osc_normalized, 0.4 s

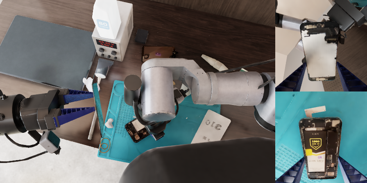R 286 -13 17, 0 0 -100, -91 -42 0, 67. L 301 116 244, 0 -100 1, 72 -1 -70, 66. Camera 131 32 777, 33 -4 -94, -11 -99 0

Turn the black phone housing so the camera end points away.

[-0.100, -0.058, 0.111, 0.001, -0.007, 0.438, -0.16, 0.000, 0.000, 0.000, 0.000, 0.000, 0.000, -0.18]
